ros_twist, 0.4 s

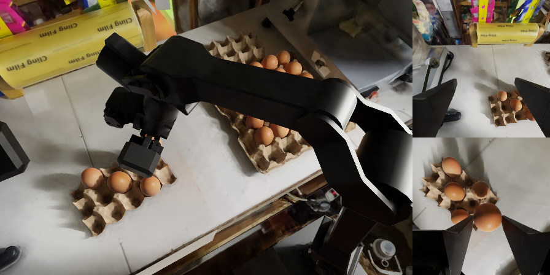R 351 -22 132, 22 22 -95, 71 -71 0, 41. L 351 219 290, 76 -3 -65, -3 -100 1, 86. Camera 70 5 611, 43 -23 -87, -47 -88 1

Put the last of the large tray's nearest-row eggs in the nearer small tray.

right_twist: {linear: {x: -0.002, y: -0.003, z: -0.031}, angular: {x: 0.00, y: 0.00, z: -0.01}}
right_gripper: {position: 0.036}
left_twist: {linear: {x: 0.000, y: 0.000, z: 0.000}, angular: {x: 0.00, y: 0.00, z: 0.00}}
left_gripper: {position: 0.086}
